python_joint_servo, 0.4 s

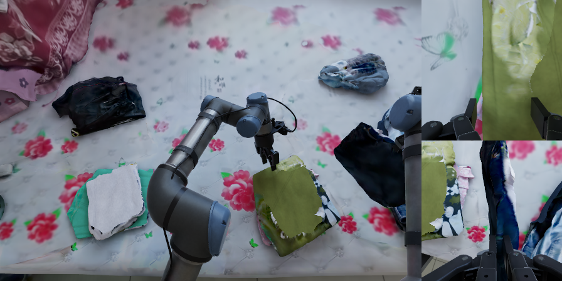R joints -98 -104 -68 -98 90 -36, 564 -522 382, 1 1 -100, 45 -89 0, 9. L joints -110 -145 -47 -101 63 41, 598 -187 80, -49 -31 -82, -68 -45 58, 60. Camera 163 22 1062, 48 5 -88, 10 -100 0
right.servo_j([-1.714, -1.814, -1.185, -1.713, 1.579, -0.622])
right.gripper.move(0.009)
left.servo_j([-1.921, -2.535, -0.823, -1.756, 1.094, 0.719])
left.gripper.move(0.060)

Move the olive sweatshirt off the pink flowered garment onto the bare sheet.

right.gripper.move(0.000)
left.servo_j([-1.924, -2.534, -0.813, -1.764, 1.098, 0.722])
left.gripper.move(0.000)
